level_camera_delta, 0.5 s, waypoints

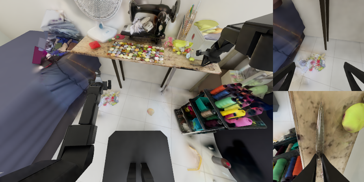R 489 412 469, 2 99 10, 19 -10 98, 11. L -259 512 389, -11 53 84, 99 14 4, 99. Base. Camera 429, 1 86 51, 100 -1 0

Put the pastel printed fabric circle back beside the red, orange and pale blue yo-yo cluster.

R501500500500500500513 B500500500
